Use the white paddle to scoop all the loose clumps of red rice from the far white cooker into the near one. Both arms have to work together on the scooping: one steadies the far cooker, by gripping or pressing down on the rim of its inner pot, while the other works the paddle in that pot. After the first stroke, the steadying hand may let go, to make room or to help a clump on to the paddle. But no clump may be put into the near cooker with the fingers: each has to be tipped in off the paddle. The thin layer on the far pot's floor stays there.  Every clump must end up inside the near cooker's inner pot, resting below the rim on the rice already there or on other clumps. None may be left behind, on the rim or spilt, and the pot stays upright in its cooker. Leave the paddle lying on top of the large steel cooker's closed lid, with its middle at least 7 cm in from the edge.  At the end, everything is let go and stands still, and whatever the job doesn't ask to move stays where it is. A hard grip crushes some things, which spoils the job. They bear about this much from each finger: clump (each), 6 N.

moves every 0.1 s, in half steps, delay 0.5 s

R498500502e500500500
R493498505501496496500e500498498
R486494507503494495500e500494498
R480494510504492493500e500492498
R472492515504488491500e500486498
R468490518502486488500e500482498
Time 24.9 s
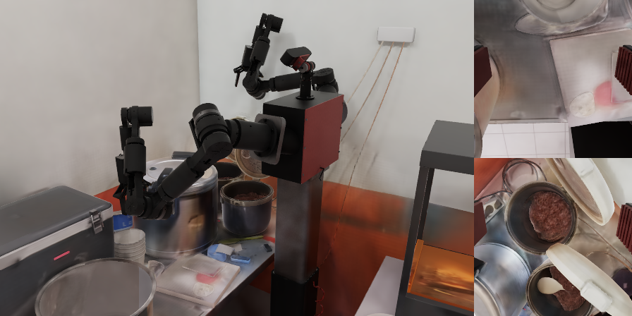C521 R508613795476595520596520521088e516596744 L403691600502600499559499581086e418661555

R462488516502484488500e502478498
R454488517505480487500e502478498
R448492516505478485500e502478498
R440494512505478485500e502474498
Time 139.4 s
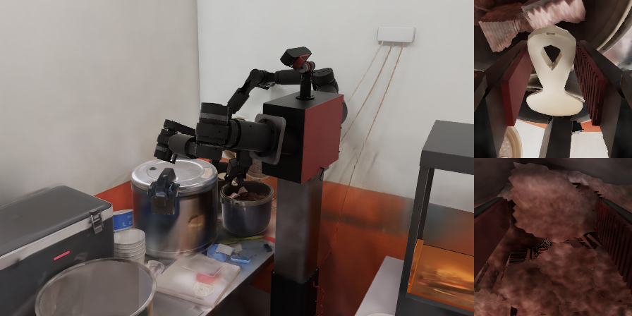C521 R464746779488599509489489599062e525591769 L492712716484576562407509465032e435619629

R500502502498500498500
R500504502
R500506502496502497500
R502506500497500495500
R502506502497500495500
R502504502497500495500
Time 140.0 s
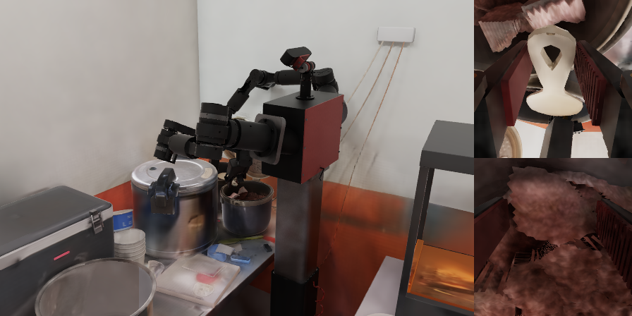C521 R463746779489599508489490599062e525592770 L492712716484576562407509465032e435619629

R500504500496500497500
R500504500496500497500
hold
hold
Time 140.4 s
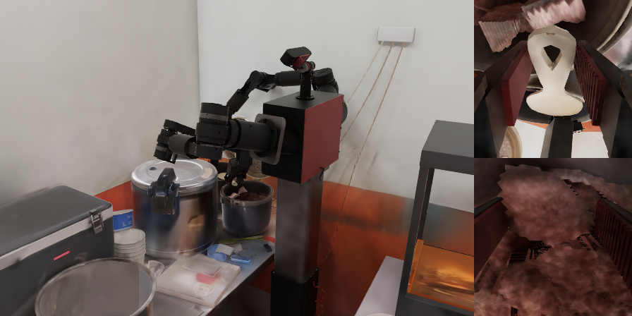C521 R464746780491599507489492599062e526594770 L492712716484576562407509465032e435619629

hold
hold
R500502500500500500486
R500502500500500500486
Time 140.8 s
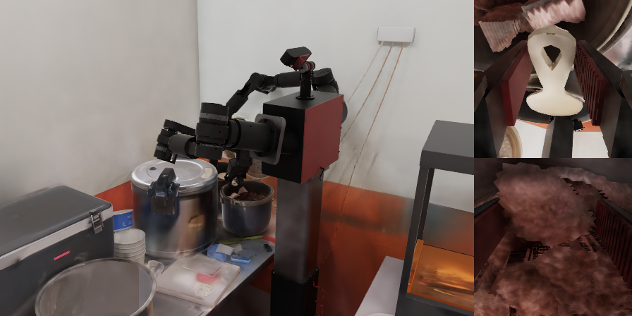C521 R464747780493600505489494599062e526596771 L492712716484576562407509465032e435619629

R500500500500500500490
hold
hold
hold
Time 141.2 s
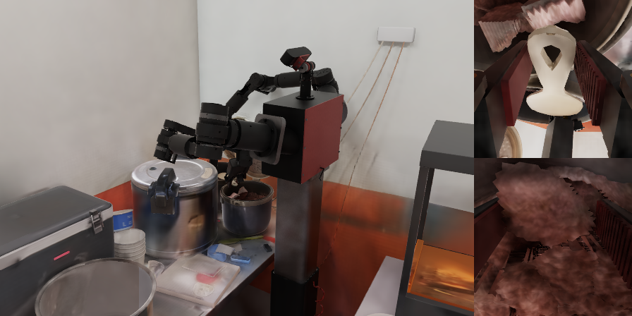C521 R464747780493600505489495599060e526596771 L492712716484576562407509465032e435619629

R500488500
R502476500
R500478498
R500488500
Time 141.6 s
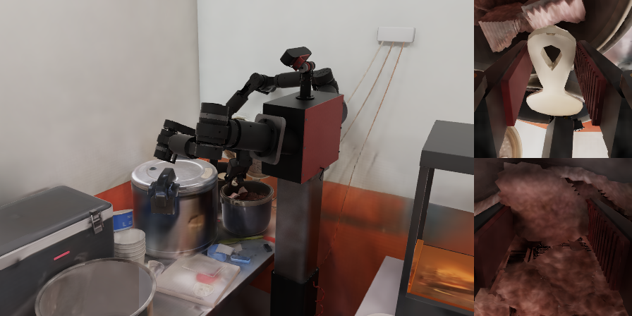C521 R464747780493600505489495599047e526596771 L492712716484576562407509465032e435619629

hold
hold
hold
hold
R500488502
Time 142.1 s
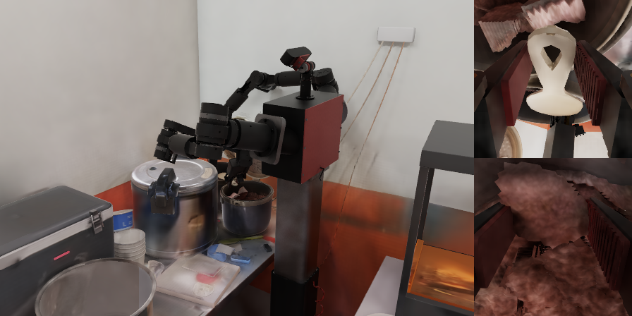C521 R464744778493600504489495599047e526594771 L492712716484576562407509465032e435619629

R502476500
R502470500
R502470500500502500500
R502470502
R502474500
R502474500500504498500
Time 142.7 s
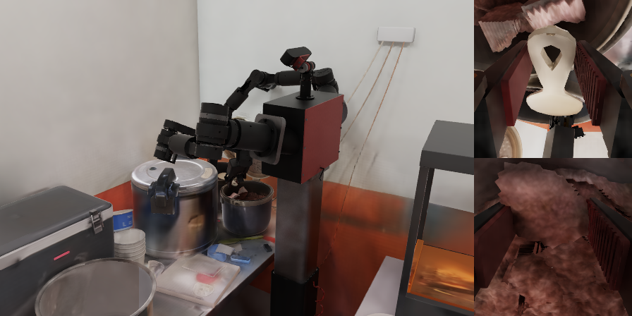C521 R464743778493600504489496599047e526592771 L492712716484576562407509465032e435619629

R504472501500506498500
R506472499500506498500
R506470499498508498500
R504472501498508498500
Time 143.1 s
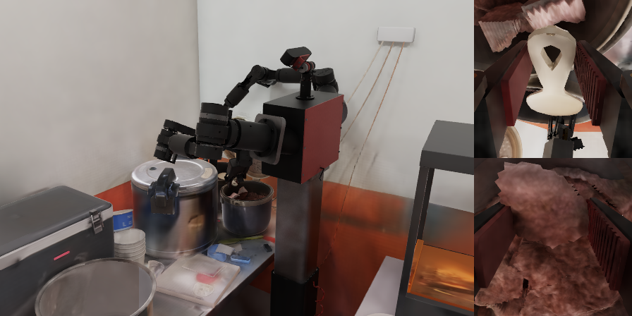C521 R464737778493600504490496599047e527587772 L492712716484576562407509465032e435619629

R504470503500506498500
R504480501
R505480497500506498500
R508476493501508496500
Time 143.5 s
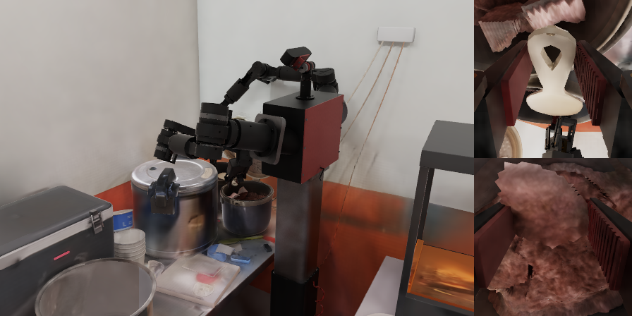C521 R466731778495600504494496600047e528582772 L492712716484576562407509465032e435619629

R506472493500508498500
R506472493500508498500
R506472491500508498500
R506472493500508498500
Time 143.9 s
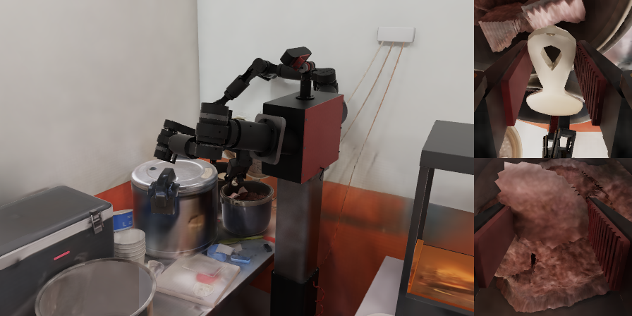C521 R467726779497600504499496600047e529578771 L492712716484576563407509465032e435619629

R503480495
R502484490498504498500
R505480485498506498500 Le497510495
R506478483500506498500 Le497510495
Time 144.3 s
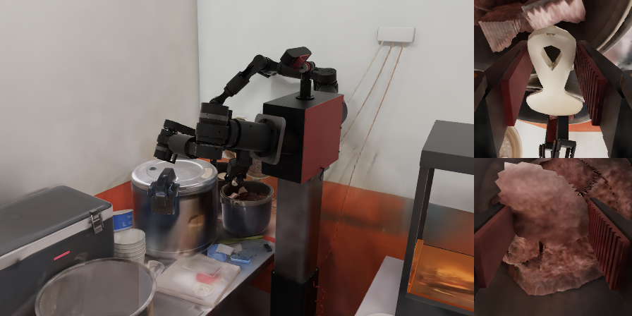C521 R468721777499600505505495600047e529574770 L492712716484576563407509465032e435619629

R506476483500504498500
R506478483500504498500
R506478483500506498500
R505482485
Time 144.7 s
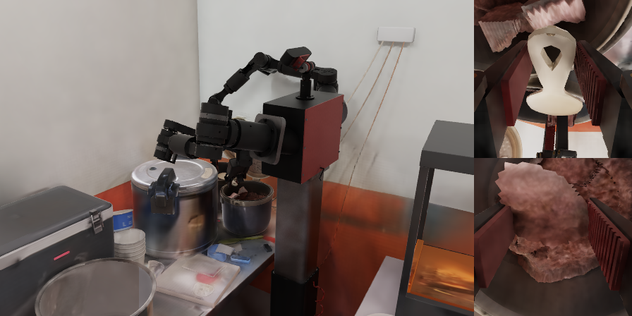C521 R469717776501600504510496599047e530571769 L492712716484576563407509465032e435619628

R505482485500504498500
R506480483500506498500
R504478480500506498500
R506478483500506498500
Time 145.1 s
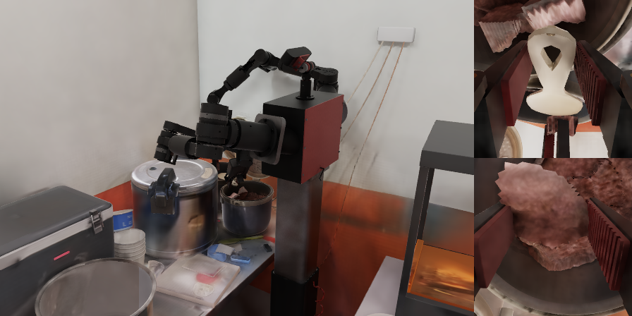C521 R471712772502600505514495599047e530567767 L492712716484576562407509465032e435620628

R506478481500506498500
R506478481498506498500
R503482484
R502490492 L494500511
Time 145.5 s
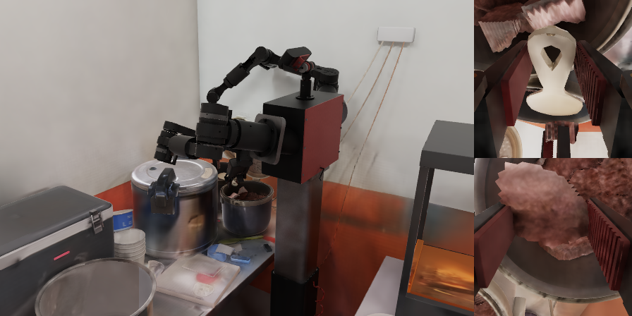C521 R472708769504600505518495598047e530564765 L492712716484576562407509465032e435620628

L489500522
L488502526
L488502526
L486500526502500498490
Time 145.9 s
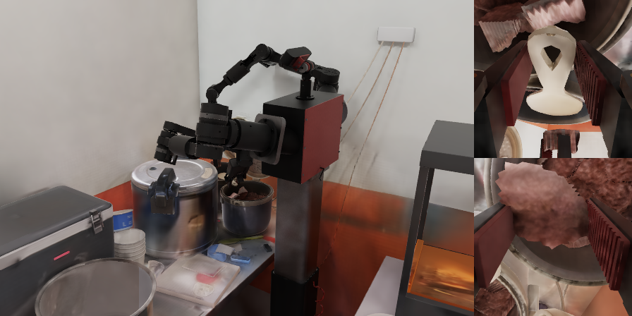C521 R473703765506600504523495597047e531561763 L492712716484576562407509465032e435620628

L489500524
R500502500 L487502524
R502502498 L486502526
R503502496 L486500526
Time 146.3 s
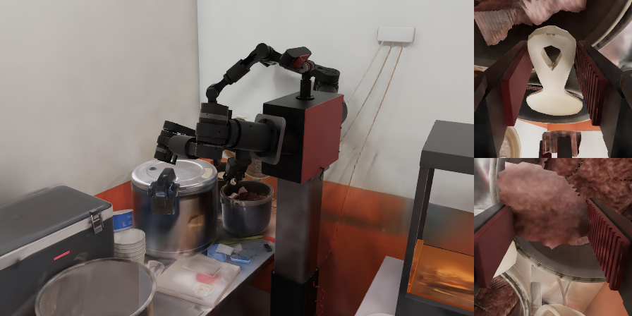C521 R473703765506600504522495597047e531561763 L490712720484576563407509465032e435619628

R503502495 L489500524
R503502496 L489500524
R503502496 L489500522
L492500517e498508498
